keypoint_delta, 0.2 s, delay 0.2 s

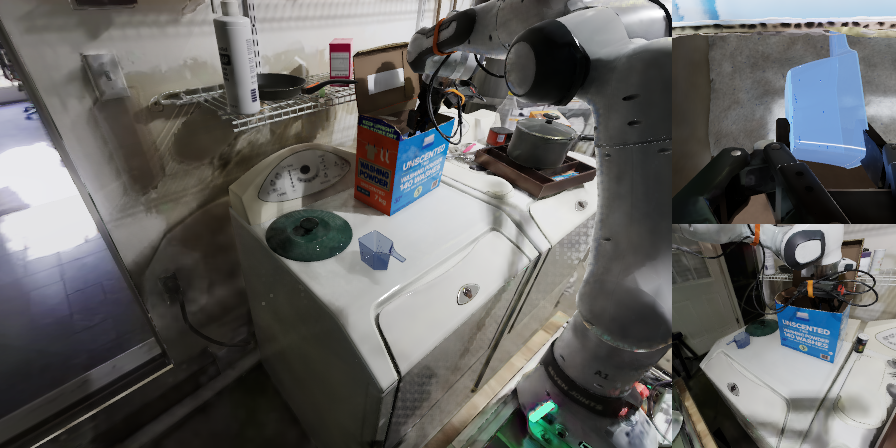R 264 370 1029, -16 97 19, -73 2 -68, 43. Camera 562, 1 58 81, 100 -1 0

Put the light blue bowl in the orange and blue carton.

R502511500514502508485500481
